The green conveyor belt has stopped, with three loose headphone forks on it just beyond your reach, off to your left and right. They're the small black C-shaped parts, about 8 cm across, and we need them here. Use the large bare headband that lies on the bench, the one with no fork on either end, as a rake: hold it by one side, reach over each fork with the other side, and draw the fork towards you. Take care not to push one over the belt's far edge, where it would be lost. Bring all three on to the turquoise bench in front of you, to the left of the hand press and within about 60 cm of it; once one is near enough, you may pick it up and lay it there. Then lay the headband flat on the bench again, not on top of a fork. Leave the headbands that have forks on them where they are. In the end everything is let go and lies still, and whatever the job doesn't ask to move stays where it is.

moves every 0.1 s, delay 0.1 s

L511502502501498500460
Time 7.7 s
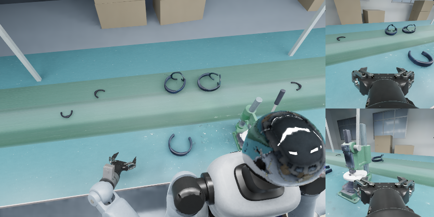C556 R669763381452526584587501550103e642749255 L450766353524558578597495474104e496741230

L521503504501496500460
L533505507501495500460e530496487
L536504508501495501475e531492484
L540505506501495500486
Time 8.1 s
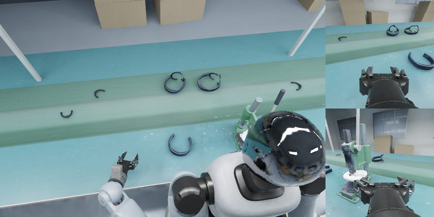C556 R669763381452526584587501550103e642749255 L458768355518556581598496481060e505741228

L539504507502495500494
L538504508502495500500e533487485
L538503508502495501500e527481482
L539505506501495501500
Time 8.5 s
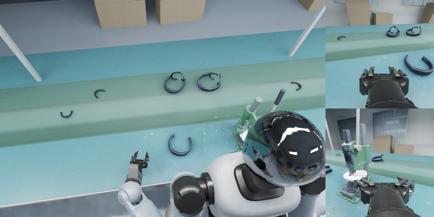C556 R669763381452526584587501550103e642749255 L472770358510555583599497489050e519738223

L540504507502495500500
L539503509503495500500e518478483
L538504508502495500500e502472477
L540505506501495499500
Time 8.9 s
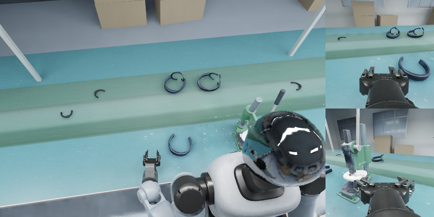C556 R669763381452526584587501550103e642749255 L486772361502552585600499498050e530731218

L539504506501495499500
L525502504501497499500e490486489
L521502503501498500500e488490491
L521503504501497501500
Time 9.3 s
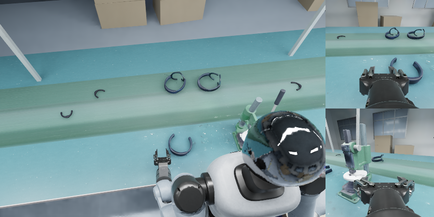C556 R669763381452526584587501550103e642749255 L498774363496551586600499505050e529724212

L524503504501497499500
L515501503e487496496
L512501502501499500500e476496494
L512502502501499500500
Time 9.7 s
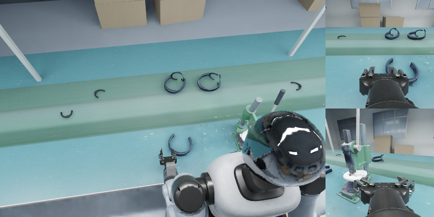C556 R669763381452526584587501550103e642749255 L504775364493550586600499509050e528722211

L512503501
L509502501e481500498
L507501501500499500500e472500498
L508502501
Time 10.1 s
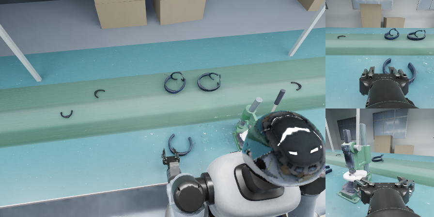C556 R669763381452526584587501550103e642749255 L508775365491550586599499511050e521722210

L508501502500499500500
L506501502e480502501
L506501501e471501501
L504500500
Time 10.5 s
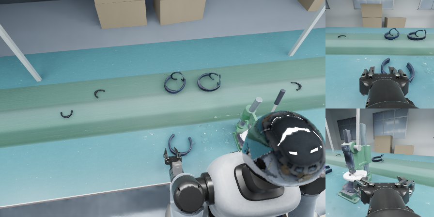C556 R669763381452526584587501550103e642749255 L510776365490550586599499512050e516722210

L502500500
hold
hold
L500506506
L499512512
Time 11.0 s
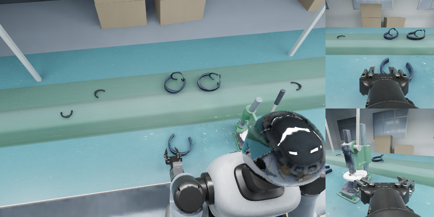C556 R669763381452526584587501550103e642749255 L511776366490550586599499512050e511723211

L499516516501499500500e479520516
L499517516e474519518
L500512510
L499510509
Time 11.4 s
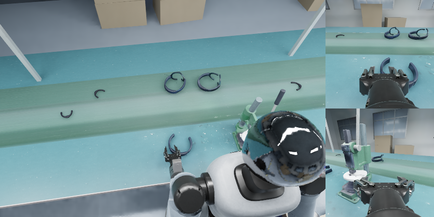C556 R669763381452526584587501550103e642749255 L510782371489549587599499513050e506730217

L499510510
L500510510e484510512
L501507506e481505509
L500505505
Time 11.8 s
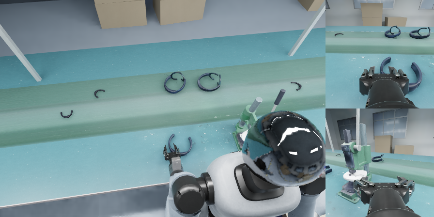C556 R669763381452526584587501550103e642749255 L509785375489549587599499513050e503734221

L500505505
L500506505
L501505505
L501504505e490503506
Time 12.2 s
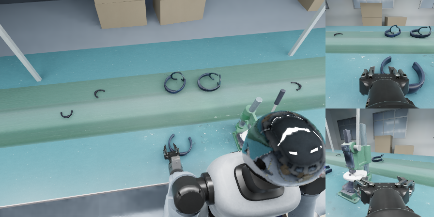C556 R669763381452526584587501550103e642749255 L509787377489549587599499513050e500736223

L501504505e489503506
L500504505
L500503502
hold
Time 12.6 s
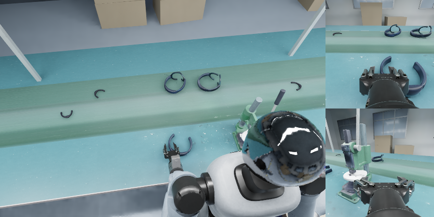C556 R669763381452526584587501550103e642749255 L509789378489549587599499513050e498737225

hold
hold
hold
R500500500500500500460 L500500500500500499460
R500500500500500500460 L500500500500500499460
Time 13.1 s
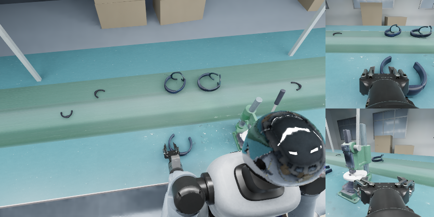C556 R669763381452526584587501550099e642749255 L509789378490549587599499513045e498737225

R500500500500500500460 L499500500500500500460
R500500500500500500479 L499500500500500500479
R500500500500500500491 L499500500500500500485
L499500500500500500485
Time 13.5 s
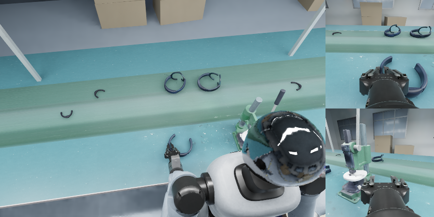C556 R669763381452526584587501550056e642749255 L510789378490549587599498512016e498737225

L500500500500500500485
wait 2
L500489500
L500477500
Re514487486 L504465506501501500490
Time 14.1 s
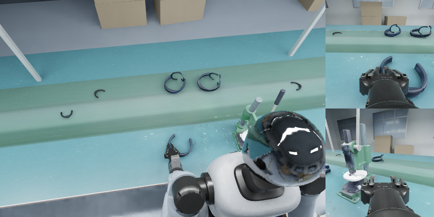C556 R669763381452526584587501550055e642748254 L509787378490550586599498512016e498737225

Re519482482 L508462511502502499490
R499503498 L507469511502502499490
L511477517502504499490
Re518483485 L517482524502506499490e486516524
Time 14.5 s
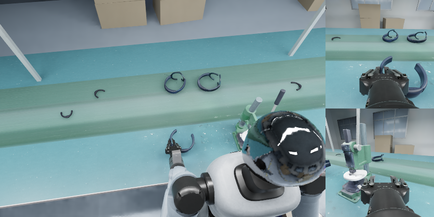C556 R669763381452527584587501550055e646745251 L512776381493549587599498510016e497738227

Re522478482 L514486518503505499490e485511519
R499503498 L515490519502505499490
L521493524501507498490
Re513486490 L524490530503508498490
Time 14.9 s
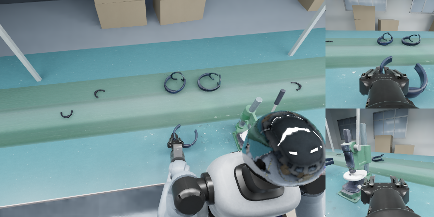C556 R669763380452527584587501550055e650741248 L517771389500547588600496502016e493743235

Re516484489 L524491530503508499490
L524493529502508499490e485515537
L524492529502507498490e483513539
L522492529502507499490
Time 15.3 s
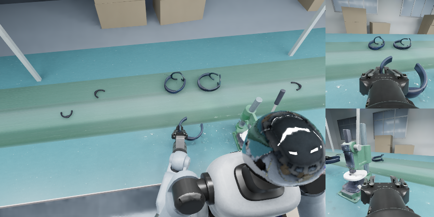C556 R669764381452527584587501550055e653738245 L527768401511544589599494491016e489750248

Re510490494 L523492529502508499490
Re510490494 L523492529502508499490
L523492529501508499490e486506541
L524492529501508498490e484503543
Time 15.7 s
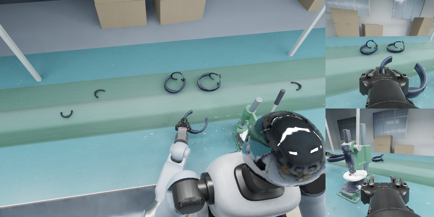C556 R669763381452527584587501550055e655736244 L536765412521542588598492481016e486754263

L522491530502507499490
L524493529502508499490
Re507492496 L525493529502508498490e490499540
R503494509499500502500e514494503 L523493529502507499490e487496541
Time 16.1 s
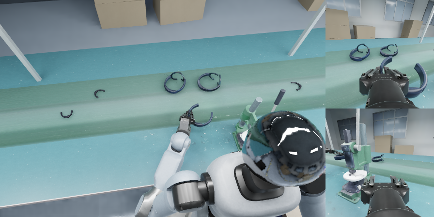C556 R669763381452526584587501549055e656735245 L545761423531539586595491470016e482756279

R504489516498500505500 L521493529502507500490
R506482526497500507500 L523492528502508499490
R506481529496500508500 L524491528502508498490
R504479531497499509500 L526490527502508498490e494491540
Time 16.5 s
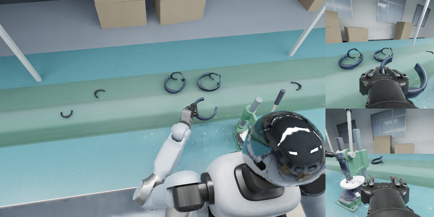C556 R671758388450526583586510549055e662735249 L554758434541537584591490460016e479754294

R502482530496500510500 L526490526502507498490e493488540
R499483531495500511500 L524491526502507500490
R496482531495499511500 L526491525501507499490
R493483531495499513500 L528489525501508499490
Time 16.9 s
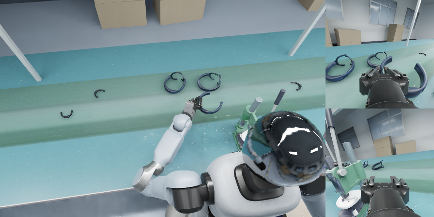C556 R670750400445523581583526549055e670737260 L563754444550534580586489451016e479750308

R492483531495500514500 L528488524502508499490e502486536
R488486530494500515500 L526488524502507499490e502485535
R485486529494500515500e518494522 L527489522502507499490
R482487528493499515500e519492520 L529488522502507499490
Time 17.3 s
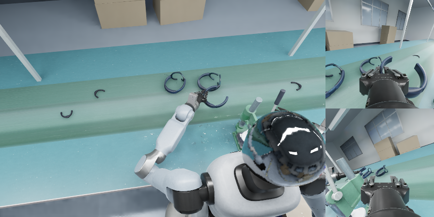C556 R666743412441517579575546547055e675740272 L574750453559531575580489441016e481746322

R480492525491499515500 L529488521501507499490
R477492525492499516500 L529487521501507499490
R475491525493499517500e516490516 L528487521502507499490e509480532
R474495523492499516500 L529488521502507499490e509478532
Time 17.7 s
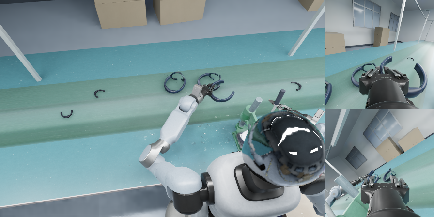C556 R657738423436510576561567542055e679738280 L586744461567528569574488433016e487741334

R473498521492499516500 L527489521502507499490
R471498519492499516500e507496515 L529488521502507499490
R471498518492499515500e505498515 L527490521501507499490
R482500511495500509500 L516493513501504500490
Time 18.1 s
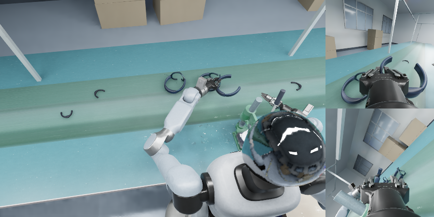C556 R646735431434502575542584534055e683736286 L597739469574525562566489426015e492734345

R485500509496500508500 L512495512501503500490
R484499510496500510500e507494509 L516496511501504500490e508481518
R482499510496499509500e512489510 L519492512501504500490e509479519
R489503507496499505500 L512495509
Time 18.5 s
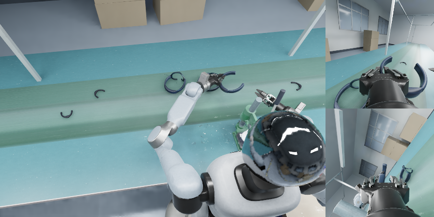C556 R639734436433497575529591530055e684736290 L603736474578523559562489422015e497728352

R491502506497500505500 L509497506500502500490
R492502506497500505500e511488506 L510497504
R492502505497500504500e517481506 L510495505501502500490
R495503503498500502500 L509496504501503500490e503487509
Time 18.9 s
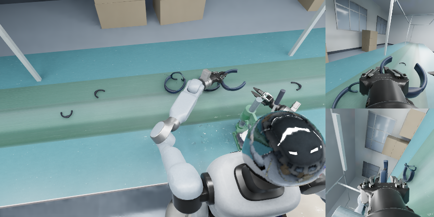C556 R635733438433494574522594527055e687733293 L606735477579523557560489421015e500724356

R494504502498500502500 L507498504e501487509
R495502503498500503500e512485506 L505498504
R496500503498500503500e516479507 L506497502501501500490
R496503502498500501500 L508497502
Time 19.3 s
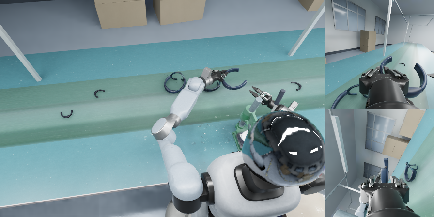C556 R633733440434493574518595525055e690729295 L608734479580523556559490420015e501720358

R496503502498500502500 L506498502500502500490
R498502502e506491504 L505498500e500492505
R500502501e507490503 L502498500e498494503
R501503500
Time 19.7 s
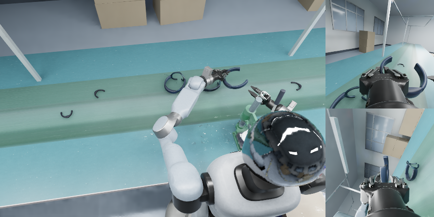C556 R631733440433492574516596524055e693726296 L610734479581522554557489419015e502718360

R501502500
R501502500
R501503500
R501502500
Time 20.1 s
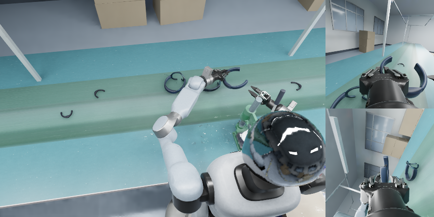C556 R631733440433493574516596524055e694725297 L610734479581522554557489419015e502718360

hold
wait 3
R494501506500498499500
R488502511500497498500
R486500514500497499500
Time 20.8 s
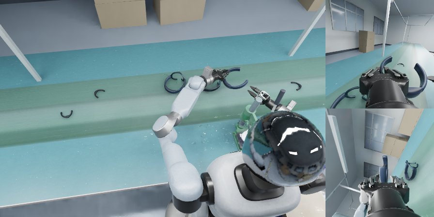C556 R630734442432494573517596524055e694725299 L610733479581522554557490419015e502718360

R487500512e504492520
R489500510500498500500e507488518
R492500506
R494499506
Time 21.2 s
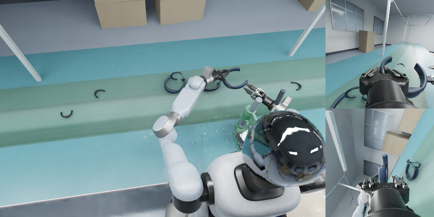C556 R626734446430494572517596524055e694723305 L610733479581522554557490419015e502718360

R494499505
R493499504e504493509
R494499504e505490509
R495499504
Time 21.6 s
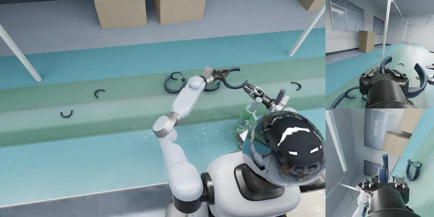C556 R624734448430494571517596524055e694723308 L610733479581522554557490419015e502718360

R495499504
R496499503
R497500501e502495504
Re503494503
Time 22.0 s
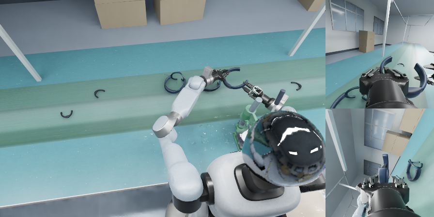C556 R622734450430494571516596524055e695722310 L610733479581522554557490419015e502718360

hold
R499498500
R499498500
hold
hold
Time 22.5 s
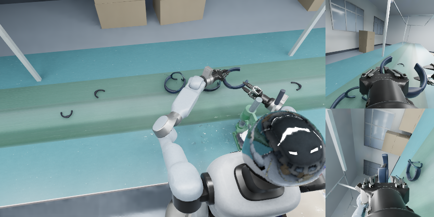C556 R622734449430495571517596524055e695721310 L610733479581522554557490419015e502718360

hold
hold
R500500500500500499460
R500500500500500499460
